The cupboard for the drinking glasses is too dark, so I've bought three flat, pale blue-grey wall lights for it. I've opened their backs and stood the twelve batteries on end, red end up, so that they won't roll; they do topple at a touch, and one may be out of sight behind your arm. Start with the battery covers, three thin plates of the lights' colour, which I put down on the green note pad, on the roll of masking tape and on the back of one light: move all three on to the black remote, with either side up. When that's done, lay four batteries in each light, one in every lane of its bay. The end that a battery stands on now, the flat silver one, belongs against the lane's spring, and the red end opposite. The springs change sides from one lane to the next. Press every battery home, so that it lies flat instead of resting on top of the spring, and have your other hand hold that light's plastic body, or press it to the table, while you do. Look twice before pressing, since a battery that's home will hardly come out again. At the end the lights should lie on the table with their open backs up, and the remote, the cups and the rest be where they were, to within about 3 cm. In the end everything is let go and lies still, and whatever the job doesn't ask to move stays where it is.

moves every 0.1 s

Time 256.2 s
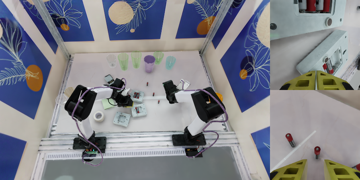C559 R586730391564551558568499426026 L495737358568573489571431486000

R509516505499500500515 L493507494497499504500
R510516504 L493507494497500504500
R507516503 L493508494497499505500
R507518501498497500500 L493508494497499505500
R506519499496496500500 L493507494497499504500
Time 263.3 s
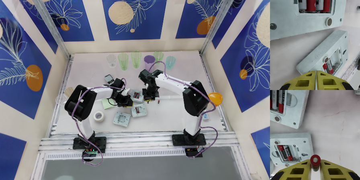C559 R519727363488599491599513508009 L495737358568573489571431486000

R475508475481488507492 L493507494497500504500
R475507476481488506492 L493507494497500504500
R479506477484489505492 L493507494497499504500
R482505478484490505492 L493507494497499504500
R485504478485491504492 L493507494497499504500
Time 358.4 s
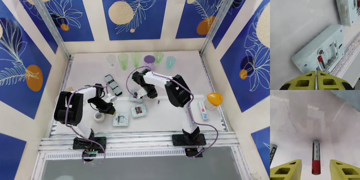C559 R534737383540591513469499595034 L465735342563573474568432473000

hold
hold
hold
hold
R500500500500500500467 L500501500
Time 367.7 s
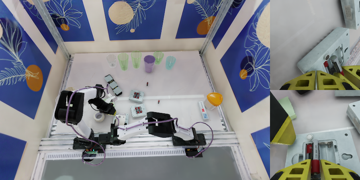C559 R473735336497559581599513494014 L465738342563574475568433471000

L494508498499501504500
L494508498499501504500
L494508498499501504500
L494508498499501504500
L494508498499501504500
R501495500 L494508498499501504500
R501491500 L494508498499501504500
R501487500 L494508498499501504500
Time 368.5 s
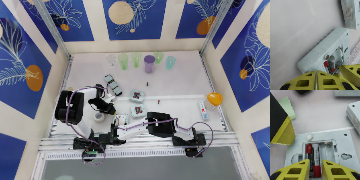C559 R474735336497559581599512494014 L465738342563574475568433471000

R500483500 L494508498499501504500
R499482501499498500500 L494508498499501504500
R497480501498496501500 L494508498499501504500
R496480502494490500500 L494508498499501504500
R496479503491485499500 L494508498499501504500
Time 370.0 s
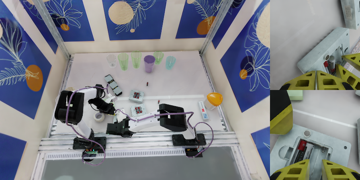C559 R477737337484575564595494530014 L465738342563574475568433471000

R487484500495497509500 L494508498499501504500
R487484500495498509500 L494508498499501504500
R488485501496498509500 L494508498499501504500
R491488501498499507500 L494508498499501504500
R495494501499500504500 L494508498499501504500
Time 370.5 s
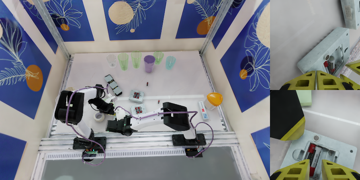C559 R473733337476576560594504533014 L465738342563574475568433471000

L494508498499501504500
R501502500 L494508498499501504500
R502502501 L494508498499501504500
R502502501 L494508498499501504500
R502502501 L494508498499501504500
R502502501 L494508498499501504500
R502502501 L494508498499501504500
R501502501 L494508498499501504500
L494508498499501504500
L494508498499501504500
R501501503501500499494 L494508498499501504500
R500501505500501499494 L494508498499501504500
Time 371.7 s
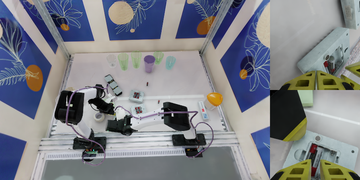C559 R473733337476576560594504533008 L465738342563574475568433471000

R499502508 L494508498499501504500
R499503509 L494508498499501504500
R497504509 L494508498499501504500
R496505507501498499500 L494508498499501504500
R494505506 L494508498499501504500
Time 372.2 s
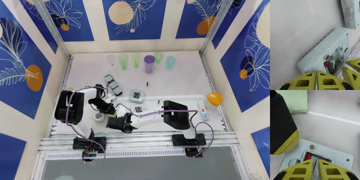C559 R474733341477576561595504530005 L465738342563574475568433471000

R494507503 L494508498499501504500
R495510501 L494508498499501504500
R496511499 L494508498499501504500
R497511499 L494508498499501504500
R499512499 L494508498499501504500
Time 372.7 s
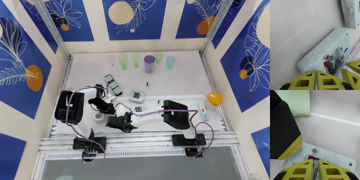C559 R473732342475575561595506531005 L465738342563574475568433471000

R499512499 L494508498499501504500
R499512498499498497500 L494508498499501504500
R499512499499499497500 L494508498499501504500
R500510499 L494508498499501504500
R499506499 L494508498499501504500
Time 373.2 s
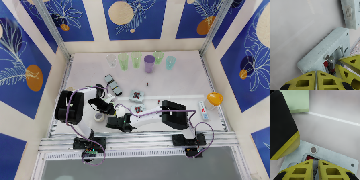C559 R473735342477576561595503532005 L465738342563574475568433471000

R498501499 L494508498499501504500
R498499499 L494508498499501504500
R498499499 L494508498499501504500
R498499500 L494508498499501504500
R498499500 L494508498499501504500
R498498500 L494508498499501504500
R498498500 L494508498499501504500
R498498500 L494508498499501504500
R498498500 L494508498499501504500
R499498500 L494508498499501504500
L494508498499501504500
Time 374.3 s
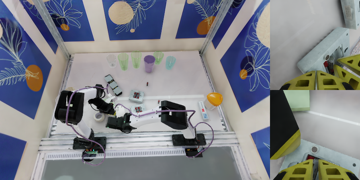C559 R472736341477576560595503532005 L465738342563574475568433471000

L494508498499501504500
L494508498499501504500
R500500500 L494508498499501504500
R500501500 L494508498499501504500
R501503500 L494508498499501504500
R502506499 L494508498499501504500
R504510498499499498500 L494508498499501504500
R507516497498499497500 L494508498499501504500
R516527495496499492500 L494508498499501504500
R524537492494498488500 L494508498499501504500
R528543490492498486500 L494508498499501504500
R533547488491498483500 L494508498499501504500
R533545488491498483500 L494508498499501504500
R532543489492498484500 L494508498499501504500
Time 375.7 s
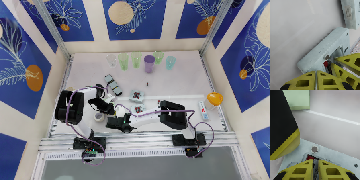C559 R472737341477577560595503532005 L465738342563574475568433471000

R518525494496499492500 L494508498499501504500
R505508499500500499500 L494508498499501504500
R505509499 L494508498499501504500
R506511498 L494508498499501504500
R506511498 L494508498499501504500
R507511498 L494508498499501504500
R506511498 L494508498499501504500
R506511498 L494508498499501504500
R506511498 L494508498499501504500
R506510498 L494508498499501504500
R506510498 L494508498499501504500
R506511498 L494508498499501504500
R506510498 L494508498499501504500
R506510498 L494508498499501504500
R506511498 L494508498499501504500
R517517498498500493500 L494508498499501504500
R527524498496500489500 L494508498499501504500
R534531497495500485500 L494508498499501504500
R541538496494500482500 L494508498499501504500
R539535496494500482500 L494508498499501504500
R539535496494500482500 L494508498499501504500
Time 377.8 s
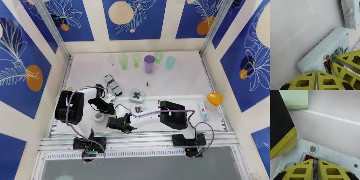C559 R473737342477576560595503532005 L465738342563574475568433471000

R530526496495500486500 L494508498499501504500
R522517497497500490500 L494508498499501504500
R514509498498500494500 L494508498499501504500
R506500499500500498500 L494508498499501505500
R507501499 L494508498499501504500
R507501499 L494508498499501504500
R508502499 L494508498499501504500
R508502499 L494508498499501504500
R508502499 L494508498499501505500
R508502499 L494508498499501504500
R508502499 L493508498499501504500
R508502499 L494508498499501505500
R508502499 L494508498499501504500
R508502499 L494508498499501504500
R508502499 L494508498499501504500
R508502499 L494508498499501504500
R508502499 L493508498499501504500
R506498499500500498500 L494508498499501504500
R503494500500501500500 L494508498499502504500
R502487500 L494508498499502504500
R502480500 L494508498499501504500
R501470500 L494508498499501504500
R502460500 L494508498499501505500
R509456510503498502500 L493508498499501505500
R516453522505495505500 L494508498499501504500
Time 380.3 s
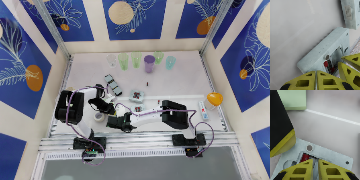C559 R475733342479577560594501533005 L466738342563574475568433471000

R523455531507492506500 L494508498499501504500
R518466527507493506500 L493508498499501504500
R511472527507492507500 L493508498499501505500
R508474527507491508500 L494508498499502504500
R513474530507490508500 L494508498499502504500
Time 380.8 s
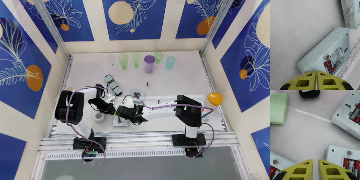C559 R488729353476575562592498539005 L466738342563574475568433471000

R508471528507492509500 L493508498499501505500
R506470529508491511500 L494508498499501504500
R505473529508490511500 L493508498499501504500
R512475533508490510500 L493508498499501505500
R506474528508492510500 L494508498499501504500
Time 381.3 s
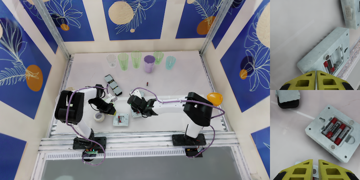C559 R498728366472573562590498543005 L466738342563574475568433471000

R504473528509491511500 L494508498499502504500
R504474529510490511500 L494508498499501504500
R510476534510489511500 L494508498499501505500
R505474529510491510500 L494508498499501504500
R503473529510490511500 L493508498499501504500
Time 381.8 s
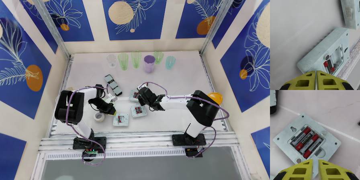C559 R508729377467571562588499548005 L466738342563574475568433471000

R502473530511489511500 L493508498499501504500
R508475535512489511500 L494508498499502505500
R506474530512491510500 L494508497499502505500
R503477529512489510500 L494508498499501504500
R503481530513488510500 L493508498499501504500
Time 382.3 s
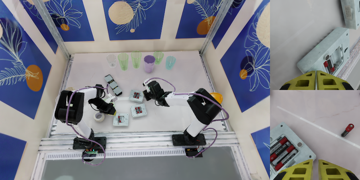C559 R516729387460567563585501553005 L466738342563574475568433471000

R507486533513488509500 L493508498499501505500
R506489529511490508500 L494508498499502504500
R501491523511489507500 L494508498499502504500
R496489520511488507500 L493508498499501505500
R497489519512489507500 L493508498499501505500
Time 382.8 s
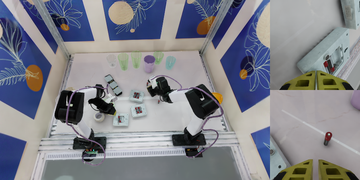C559 R523733396454562563581502558005 L466738342563574475568433471000

R498489518511491506500 L493508498499501504500
R496487515511491506500 L493508498499501504500
R494486514510492506500 L494508498499501504500
R494485513510493506500 L494508497499502504500
R495486513510494505500 L494508497499502505500
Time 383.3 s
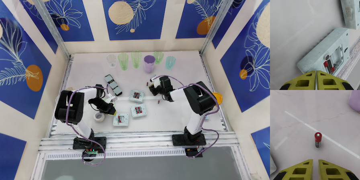C559 R525735400449560562578502562005 L466738342563574475568433471000

R495485513510494505500 L494508498499501505500
R496486513509494505500 L493508498499501504500
R495485512509495505500 L493508498499501504500
R493483510509496505500 L493508498500501504500
R491481509509496504500 L494508497499502504500
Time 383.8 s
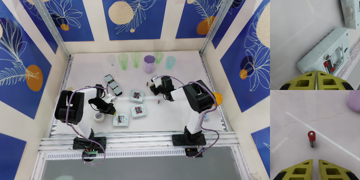C559 R527737401447559562577502564005 L466738342563574475568433471000

R491480508509496504500 L494508497499502504500
R491481508508496504500 L494508498500502505500
R491482508508497504500 L494508498499502505500
R493483508507497504500 L493508498499501504500
R495486507506498503500 L493508498499501504500
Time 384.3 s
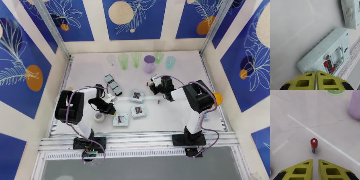C559 R525734402444555563575501566005 L466738342563574475568433471000

R496490505504499502500 L493508498500501505500
R498493504 L494508497499502505500
R499496503 L494508498499502504500
R500497502 L493508498499501504500
R500497502 L493508498500501504500
R500498502 L494508498499502505500
R500498502 L494508497499502505500
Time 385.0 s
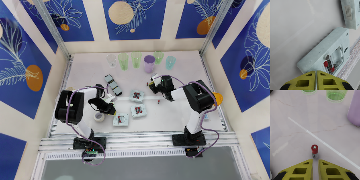C559 R524732403443552564575500567005 L466738342563574475568433471000

L494508498499501504500
L493508498499501504500
L493508498500501505500
L494508498499502505500
R496505502500501500529 L494508497499502504500
R493510504500501500529 L493508498499501504500
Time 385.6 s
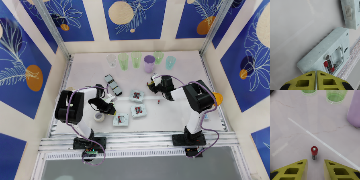C559 R524732404443551564575500567026 L466738342563574475568433471000

R491512505500500500515 L493508498499501504500
R492515505 L494508498500502505500
R491512504 L494508497499502504500
R491510504 L494508498499501504500
R492507503 L493508498500501505500
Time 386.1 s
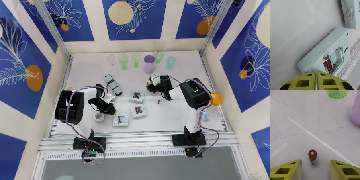C559 R522736406443552564574500567034 L466738342563574475568433471000

R493508503 L494508498499501505500
R493509503 L493508498499501504500
R492511503 L493508498499501504500
R493510501 L493508498499501505500
R494507499 L494508497500502505500
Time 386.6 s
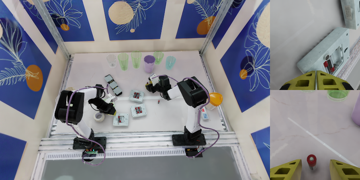C559 R521738408443551564574500567034 L466738342563574475568433471000

R496505499 L494508498499502504500
R496505499 L493508498499501505500
R496505499 L493508498500501505500
R496505498 L493508498500501504500
R497505498 L493508498499501504500
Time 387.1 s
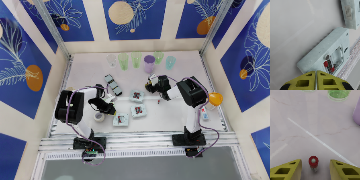C559 R520738408443551564574500567034 L466738342563574475568433471000

R498503499 L493508498499501505500
R500502500 L494508498500502505500
L494508498500502504500
L493508498499501504500
L493508498499501504500
L494508498500502505500
L494508497500502505500
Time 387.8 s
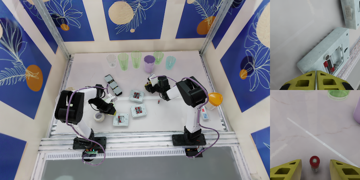C559 R520739408443552564575500566034 L466738342563574475568433471000

R500501499499500500467 L494508498499501504500
R500501499499500500467 L493508498499501504500
R500501499499500499487 L493508498499501505500
R500501499499500499492 L494508498500502505500
R500501499500500499492 L494508498500502504500
R501501500500500499492 L493508498499501504500
L493508498499501505500
L494508498500501505500
L494508498499502505500
L493508498500501504500
R501496499 L493508498500501504500
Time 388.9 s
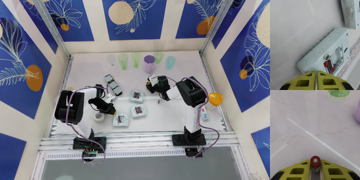C559 R520739408444552564575500566009 L466738342563574475568433471000

R500491499 L493508498499501505500
R501481499 L494508497499502505500
R501471499 L494508498500502504500
R495467490492502499492 L493508498499501504500
R489466484486504498492 L493508498499501505500
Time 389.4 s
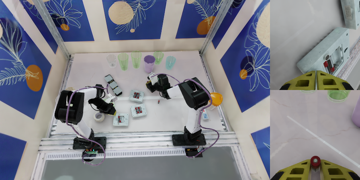C559 R519733407445555563576501566009 L466738342563574475568433471000

R483473472479506497492 L494508498499501505500
R483483463473508495492 L494508498499502504500
R486495455470509494492 L493508498500501505500
R489500452469510493492 L493508498499501505500
R497502460475509494492 L493508498499501504500
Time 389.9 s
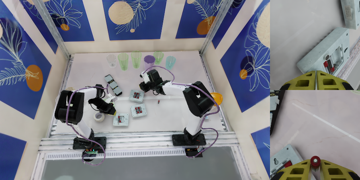C559 R507726395450572548578514561009 L466738342563574475568433471000

R497499460477510494492 L493508498500501505500
R494496460478510494492 L494508498500501505500
R492492463481509496492 L494508498500502504500
R489491460481508496492 L493508498499501504500
R491496458479509495492 L493508498499501505500
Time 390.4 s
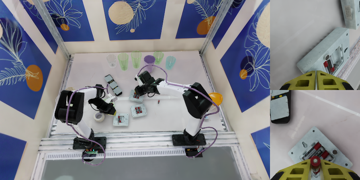C559 R501725382456584533583523551009 L466738342563574475568433471000

R492498459479509495492 L494508498500501505500
R489501458479509494492 L494508498500502504500
R490508455477509493492 L493508498500501504500
R492513456477508492492 L493508498499501505500
R492515454475508491492 L493508498499501505500
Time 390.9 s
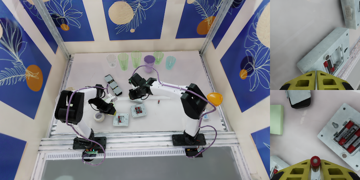C559 R492723369461590519587529540009 L466738342563574475568433471000

R491513453475509491492 L494508498500502504500
R491511456476508493492 L493508498500501504500
R490512452475508493492 L493508498500501505500
R490513451473508492492 L493508498499501505500
R493512457475507492492 L494508498499502504500
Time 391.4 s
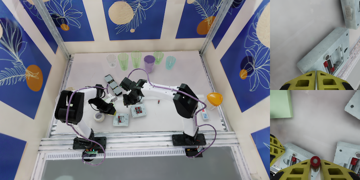C559 R483726356467594501591532527009 L466738342563574475568433471000

R494513457475507492492 L493508498500501504500
R497512460476507492492 L493508498500501505500
R498511462477506492492 L494508498499501505500
R501510467480505493492 L494508498499502505500
R503509471481504493492 L493508498500501504500
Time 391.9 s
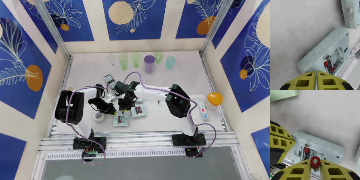C559 R477729346469594485593533516009 L466738342563574475568433471000

R505508474482504493492 L493508498500501505500
R504508476484503494492 L493508498500501505500
R506508476485503494492 L494508498499502504500
R506507476485502494492 L493508498499501505500
R505506477486502494492 L493508498500501505500
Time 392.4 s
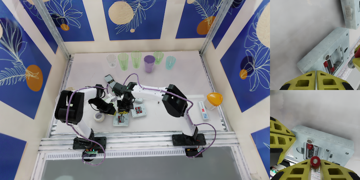C559 R475731343470592476594533510009 L466738342563574475568433471000

R505506478486502494492 L493508498500501504500
R507506479487502493492 L493508498499501504500
R508505481488502494492 L493508498499501505500
R510504484490501494492 L494508497500502505500
R511503485491501494492 L494508498500502505500
